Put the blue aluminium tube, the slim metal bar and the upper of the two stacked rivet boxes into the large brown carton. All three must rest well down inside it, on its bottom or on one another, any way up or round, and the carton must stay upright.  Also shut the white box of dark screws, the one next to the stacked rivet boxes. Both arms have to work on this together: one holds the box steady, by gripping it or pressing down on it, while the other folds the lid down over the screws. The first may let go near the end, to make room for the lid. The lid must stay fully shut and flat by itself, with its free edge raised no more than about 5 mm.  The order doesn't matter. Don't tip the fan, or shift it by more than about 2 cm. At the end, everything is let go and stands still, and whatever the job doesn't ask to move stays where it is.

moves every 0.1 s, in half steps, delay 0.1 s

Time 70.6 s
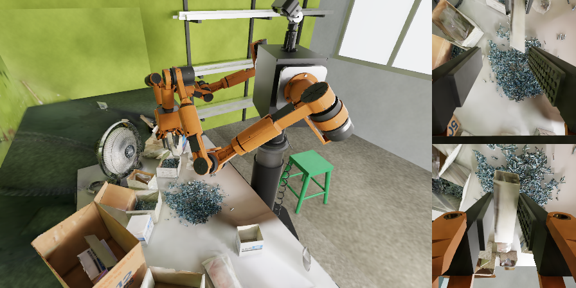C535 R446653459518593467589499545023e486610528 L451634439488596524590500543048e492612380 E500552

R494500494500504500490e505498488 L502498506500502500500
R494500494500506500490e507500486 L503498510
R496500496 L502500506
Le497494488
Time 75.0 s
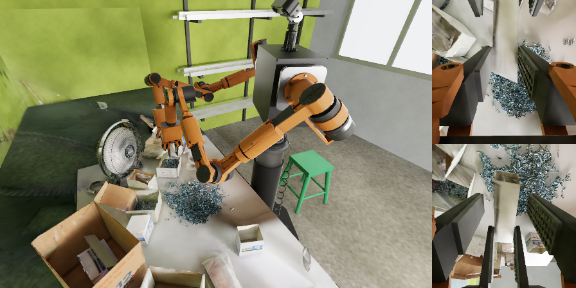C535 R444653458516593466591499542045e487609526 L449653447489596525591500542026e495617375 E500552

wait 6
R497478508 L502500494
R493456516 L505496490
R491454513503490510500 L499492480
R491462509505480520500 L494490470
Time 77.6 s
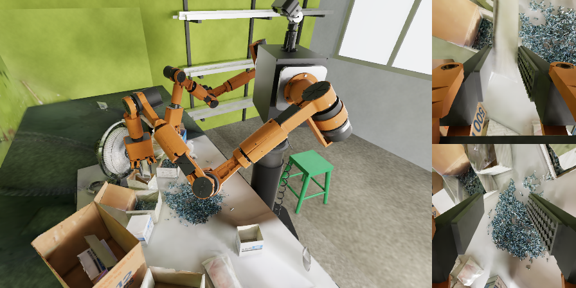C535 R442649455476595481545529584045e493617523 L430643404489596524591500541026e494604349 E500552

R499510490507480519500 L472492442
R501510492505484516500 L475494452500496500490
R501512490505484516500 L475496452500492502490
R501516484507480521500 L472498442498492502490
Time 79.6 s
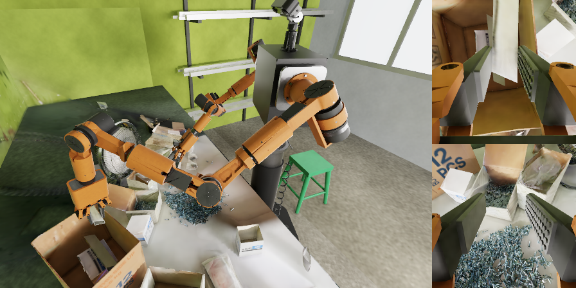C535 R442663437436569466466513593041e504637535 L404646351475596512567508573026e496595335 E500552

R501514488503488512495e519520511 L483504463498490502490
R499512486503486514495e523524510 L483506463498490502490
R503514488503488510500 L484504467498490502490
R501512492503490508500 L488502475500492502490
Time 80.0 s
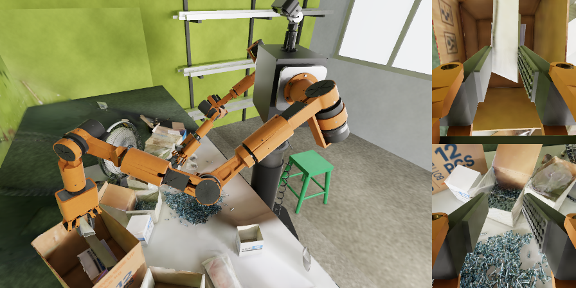C535 R443666434433563462455507589036e507640538 L400647343473596509561510578026e496592335 E500552

R501508492503492508500 L489502479500494502490
R500506494502494506500e520516499 L491502483e495500510
R500506494502496504500e524518498 L493502485500496500490e495502512
R502506496500498504500 L495502490
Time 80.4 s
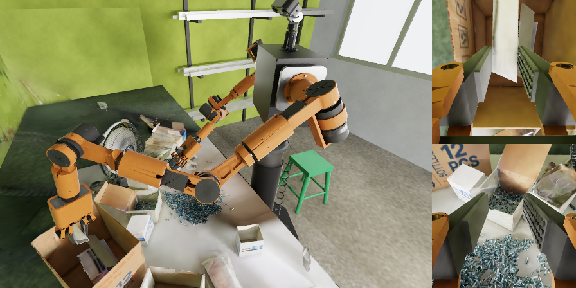C535 R443668432432560459450502587036e509642539 L398647338472596507557511581026e495592335 E500552

R500504496502496504500 L497500492498496500490
R500504496 L497500490
R500504496502496504500e516512499 L495502492
R500504496502496504500e520514499 L495502492500498502490
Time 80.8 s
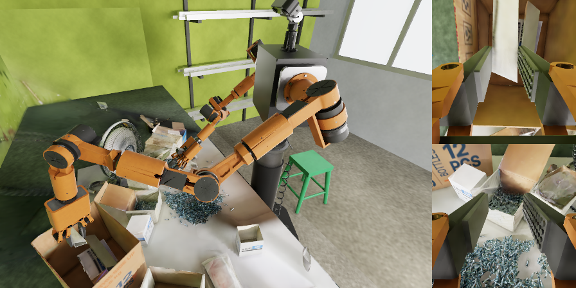C535 R443668431431559458448500585036e511643539 L398647336472596506555511583026e495591336 E500552

R502504500 L496500496
hold
hold
hold
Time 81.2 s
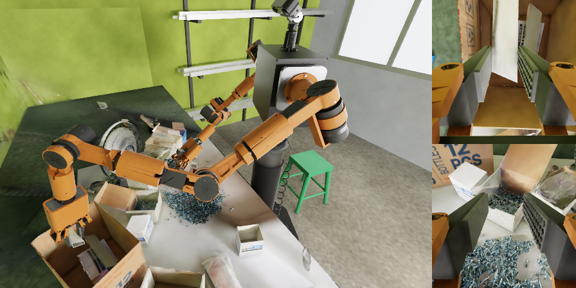C535 R443669431431559457447499585036e513645539 L397647336471595506555512583026e495591336 E500552

L500518500
L500536500
L502556502498500500490
L502568502
L502554500
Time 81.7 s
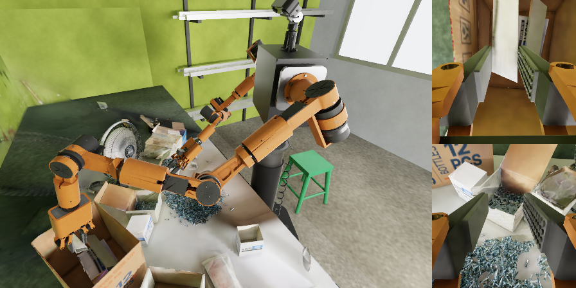C535 R443669431431559457447499585036e513645539 L397655335470595505555513583026e496595336 E500552

L500552502
L502566500
L502552500
L500552500
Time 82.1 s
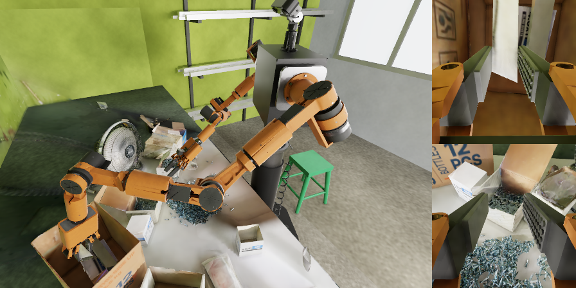C535 R443669431431559457447499585036e513645539 L397667335471595505554513583026e498601337 E500552

L500562500
L502554502
L502542500
L500538502
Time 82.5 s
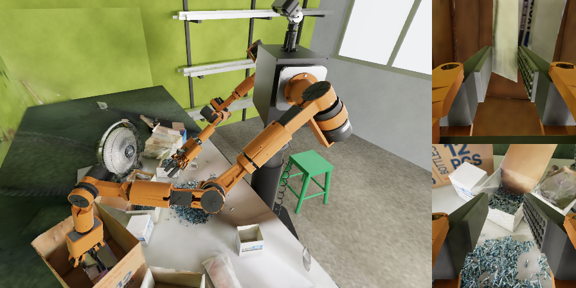C535 R443669431431559457447499585036e513645539 L397678335470595505554513583026e498604339 E500552

L498532502
L500524502
L502520500
L500518500
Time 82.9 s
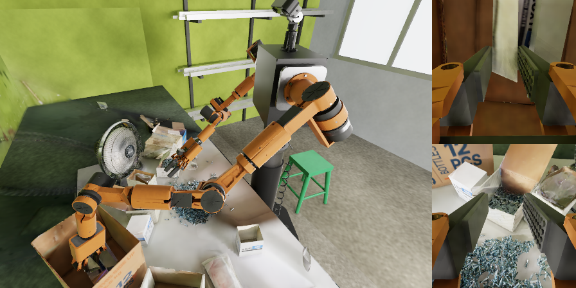C535 R443669431431559457447499585036e513645539 L397684335470595505554513583026e498605340 E500552

L500516500
L500512500
L500510500
L500510500
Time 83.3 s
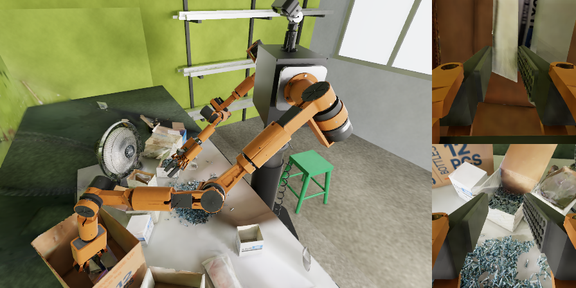C535 R443669431431559457447499585036e513645539 L397687335470595505554513583026e498606341 E500552

L500510500
L500510500
L500508502e504510504
L500504502e504510504
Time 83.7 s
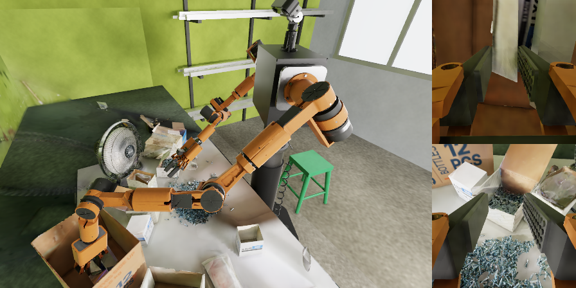C535 R443669431431559457447499585036e513645539 L397689335470595505554513583026e498606341 E500552

hold
hold
hold
L500502500500500500514
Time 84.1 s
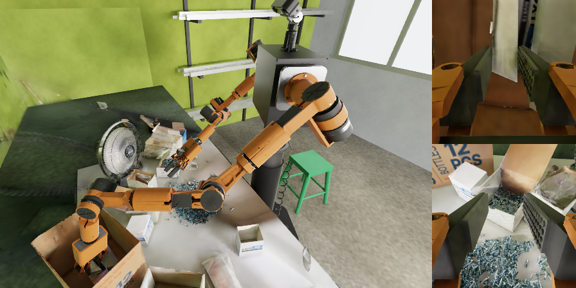C535 R443669431431559457447499585036e513645539 L397689335470595504555513583026e498607342 E500552

L500500500498500502508
L500500500500500502506
hold
hold
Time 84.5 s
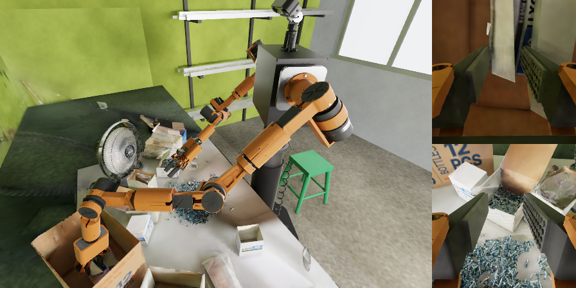C535 R443669431431559457447499585036e513645539 L397690336470595505555513582033e499608342 E500552

hold
hold
hold
hold
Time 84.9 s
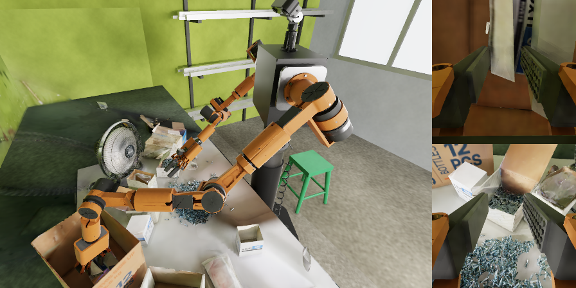C535 R443669431431559457447499585036e513645539 L397689336470595505555513582033e499608342 E500552

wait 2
L500478500
L500456500
L500424500
L498400500
L498392498
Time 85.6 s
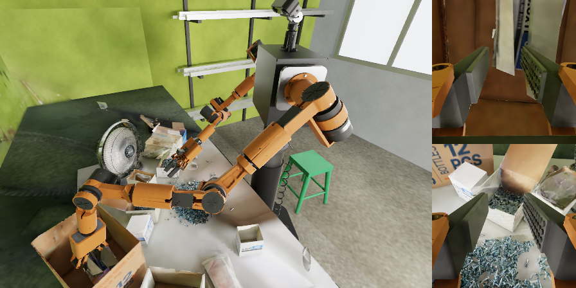C535 R443669431431559457447499585036e513645539 L397678336470595505555513582033e499605340 E500552

L498392500
L500394504
L499394508498502502500
L510428529493512510500
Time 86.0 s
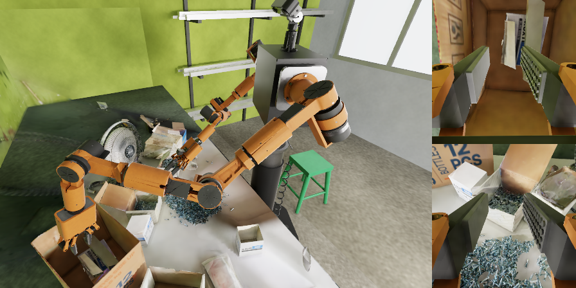C535 R443669431431559457447499585036e513645539 L397655337470595504555514582033e497599337 E500552

L520460552491522515500
L525492542493518510500
L521498544493516512500
L526502556491522515500
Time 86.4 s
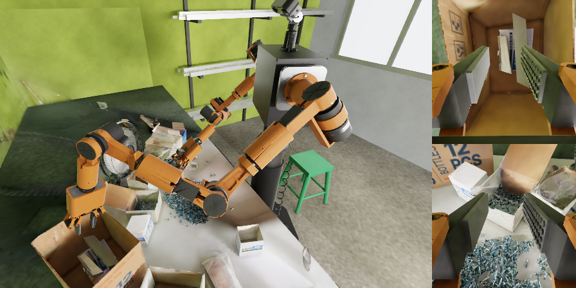C535 R443669431431559457447499585036e513645539 L400646346461592504563523574033e501604334 E500552

L521506542493518510500
L521504544493518512500
L524502556491522515500e532552502
L521508544493516510500e524540506
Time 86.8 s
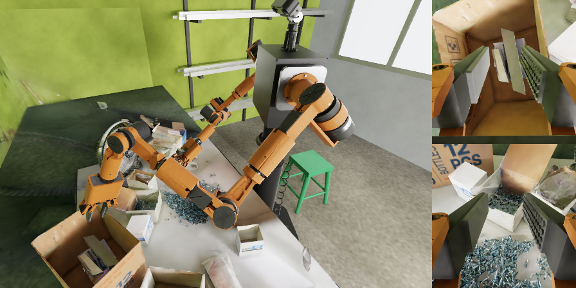C535 R443669431431559457447499585036e513645539 L404645356452588505570534563033e507613333 E500552

L521506544495516512500
L526500558493522518500
L521506544493516512500
L515508541491518511500
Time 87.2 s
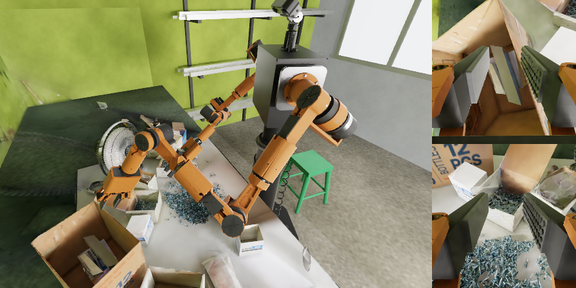C535 R443669431431559457447499585036e513645539 L409646367445583508574544551033e513621333 E500552

L516506551489526517500
L515514551489528519500
L505518542491528519500
L498526532491528519500
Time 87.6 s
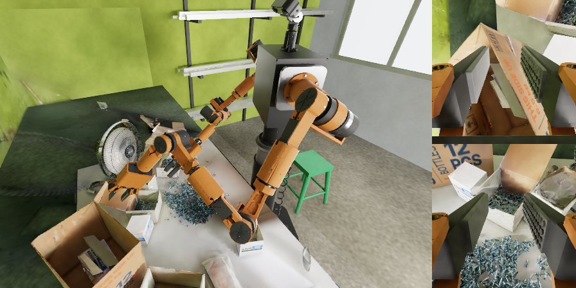C535 R443669431431559457447499585036e513645539 L411647377436576513575557533033e519627332 E500552

L494528526489528519500
L487530519489528519500
L481532515491526519500
L477536508491526519495
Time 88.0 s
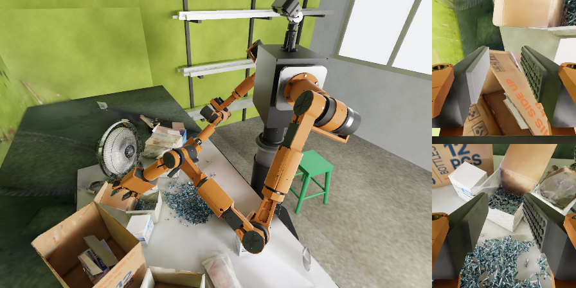C535 R443669431431559457447499585036e513645539 L409652382429567522570571512033e527631328 E500552

L476538506491528519495
L476538504491528519495
L478534504491524517500
L486522503495514510500
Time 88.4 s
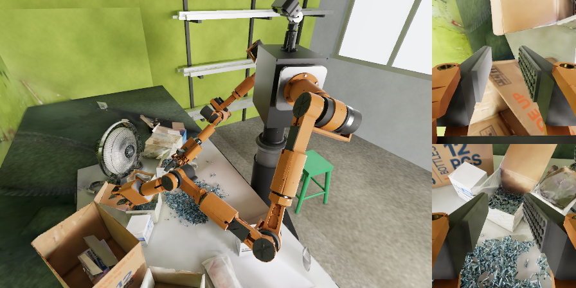C535 R443669431431559457447499585036e513645539 L403660384425558532559581492028e532631323 E500552

L488516501495512508500
L486516503493514510500
L488518501495512508500
L490512501497510508500
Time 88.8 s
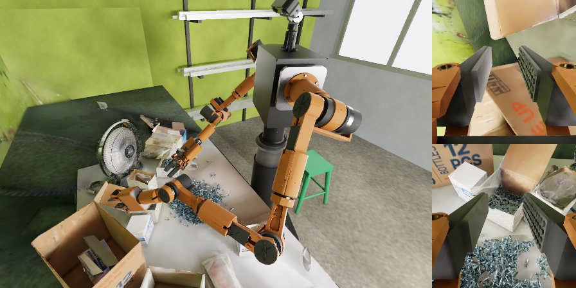C535 R443669431431559457447499585036e513645539 L401664385425554537552584483028e533629320 E500552

L492510501498508506500
L494508502498506504500
L494508502498506504500
L494508502498506504500
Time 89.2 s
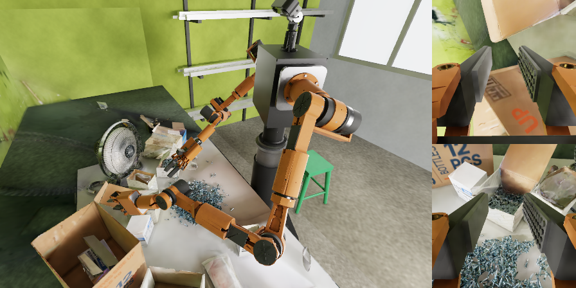C535 R443669431431559457447499585036e513645539 L399666385425552541547585478028e532627319 E500552

L494508502498506504500
L494506500500504504500
hold
hold
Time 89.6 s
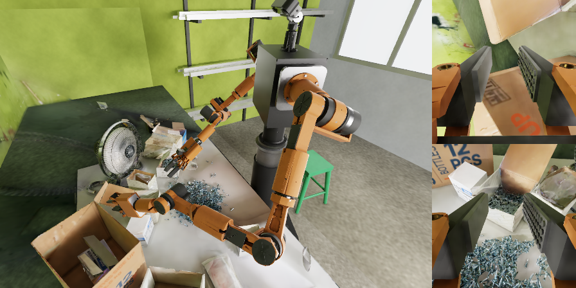C535 R443669431431559457447499585036e513645539 L398667385425550543544586475028e531625318 E500552

hold
hold
R489514491498500500494 L492512505500500500492
R477526484498500500494 L483524509500500500492
R467538480500500500484 L473536514500502500486
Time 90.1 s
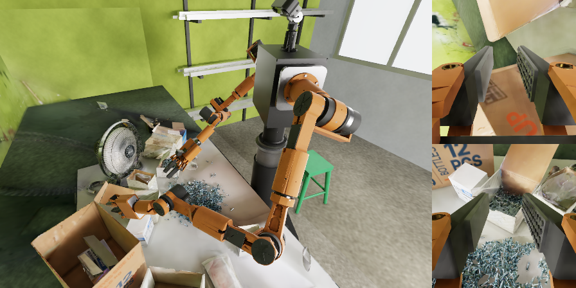C535 R441671430431558457447500585033e513644538 L397670385425551542544586475023e530625319 E500552

R462544473500500500489 L467546516500502500491
R471534478500500500493e514500475 L473534514500500500494
R471534478500500500491e516500471 L473532514500500502496
R464546473500502500491 L469540516
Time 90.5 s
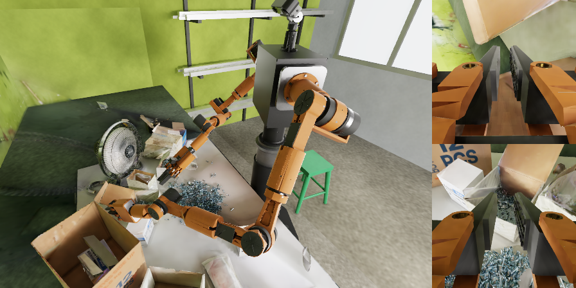C535 R434679425431558457447500585016e513643535 L391678387425551543544586474010e525626324 E500552

R469536478500500500495 L475532514
R475534480500500500495 L473524516502500500496
R473544484500500500495 L469526518
R485530487e514500479 L477514512
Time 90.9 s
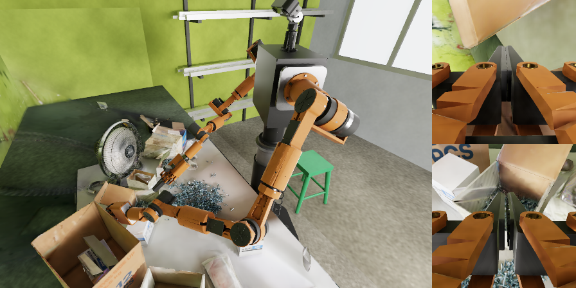C535 R427687421431558458447499585001e513641529 L385685391425550543543586474000e519625329 E500552

R496524494e519506487 L479512513
R502528498 L475518516
R502520500 L481510513
R500514500 L483504509e486502521
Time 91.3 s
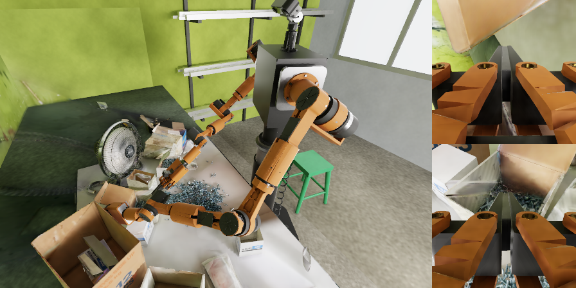C535 R426693420431558457447499585000e515641527 L380688394425550543543586474000e512622333 E500552

R500512500 L483508509e488506525
R500512500 L485508513
R500510500 L489508509
R500508500 L492506505
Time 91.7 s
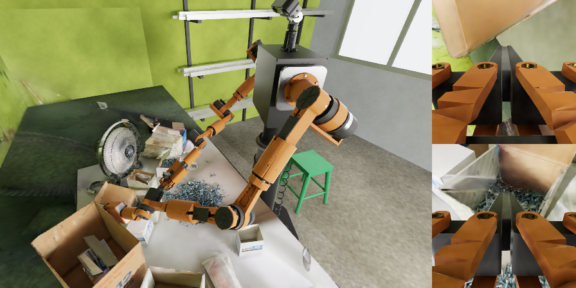C535 R426695420431558457447499585000e516642526 L378690395425550544543586474000e509622338 E500552

R500506500e510504495 L492504503
R502506500e512506495 L492504505e499510520
R502508500 L492506505e499512520
R500508500 L491504507
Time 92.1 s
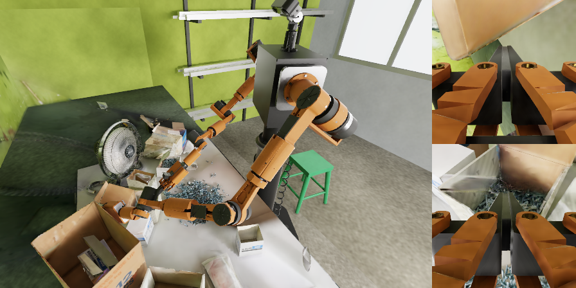C535 R425695420430557457447500585000e517642526 L375690397425550544543587474000e508622341 E500552

R502506500 L496504504
hold
hold
hold
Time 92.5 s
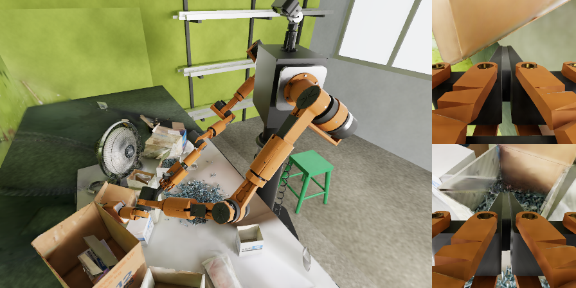C535 R425695420430557457447500585000e518642525 L375692397425550544543586474000e508623342 E500552

L500494506
L499486512
L505464514
L513446513
L526440508
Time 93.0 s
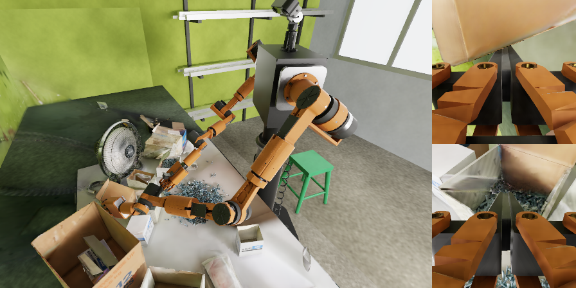C535 R425695420430557457447500585000e518642525 L376686400426551544544586475000e509623340 E500552

L536442502
L548452501
L556460502
L564472502
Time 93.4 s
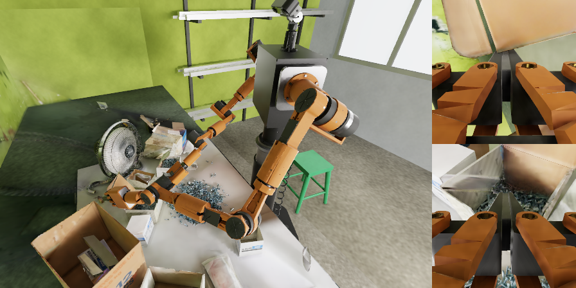C535 R425695420430557457447500585000e518642525 L384674401425550543543586474000e518628335 E500552

L566478505
L542492503
L542500503
L560502504
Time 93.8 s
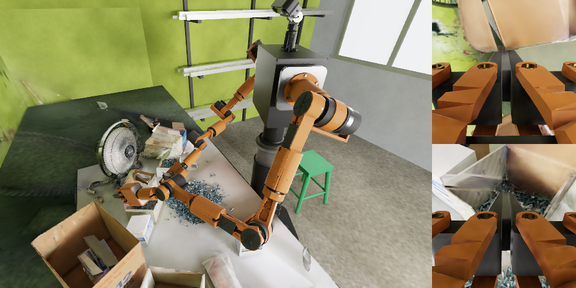C535 R425695420430557457447500585000e518642525 L395670401425550543543586474000e528634332 E500552

L542506503
L540516503
L552522506
L540520503
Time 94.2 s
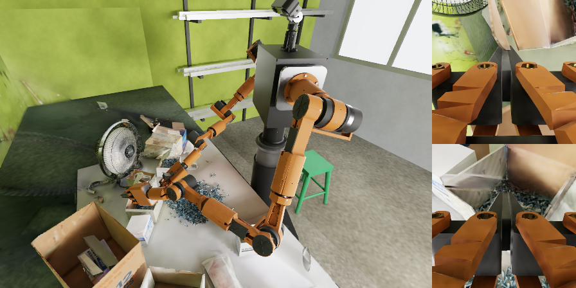C535 R425695420430557457447500585000e518642525 L404672401425550542543587474000e536638330 E500552

L530522504
L528524504
L526522504
L522520506
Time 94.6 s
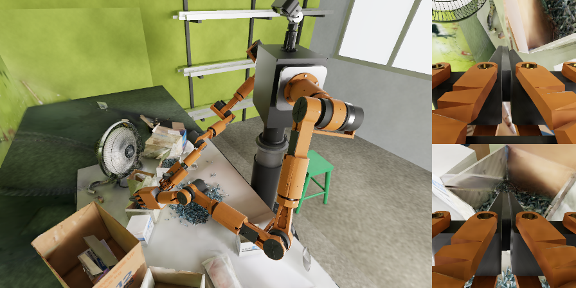C535 R425696419430557457447499585000e517642525 L411677400425550542543586474000e543642330 E500552

L516514505
L512510505
L510508505
L510508505
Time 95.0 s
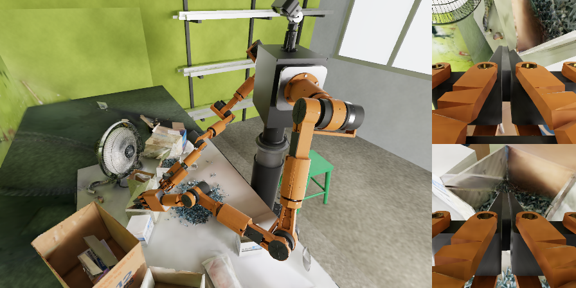C535 R425696419430557457447499585000e517642525 L414680400425551541544586473000e546644331 E500552

L510506505
L508506505
L508506505
L508504507
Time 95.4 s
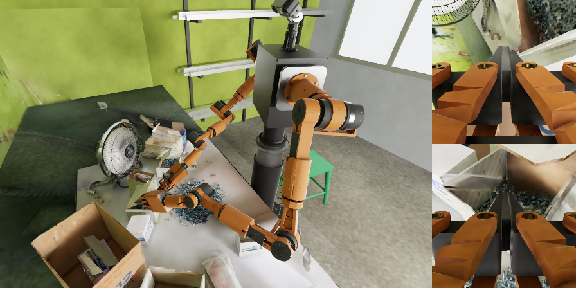C535 R425696419430557457447499585000e517642525 L416681400424551541543586473000e548645331 E500552

L504502504
Le496496494
L502500504
L502500504
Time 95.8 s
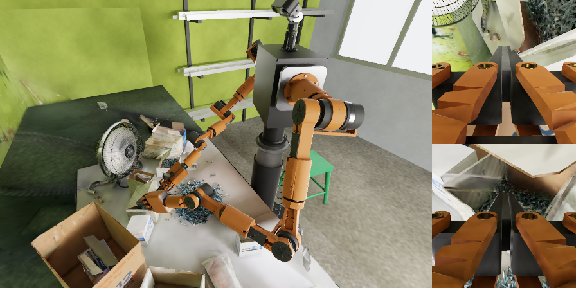C535 R425696419430557457447500585000e517642525 L417682400424551542543586474000e549645331 E500552

L500500506
L500500504
L500498504
L502498504
L502500504
L500500504
L500498504
L500498504
L500500504
R508490505 L504504506
R518480507 L507504511
R533470515 L509510513
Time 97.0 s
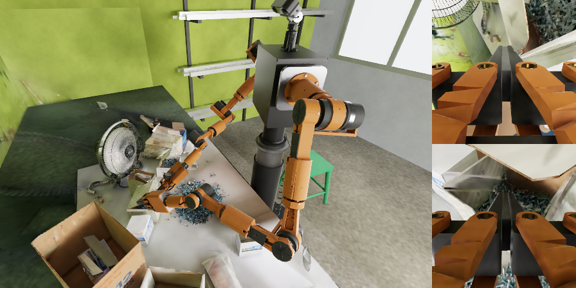C535 R427695420431558457447499585000e518643526 L417682401425550542543586474000e549645331 E500552

R543458519 L511514513
R548460526 L511514513
R548464530 L511514511
R542470525 L509512509
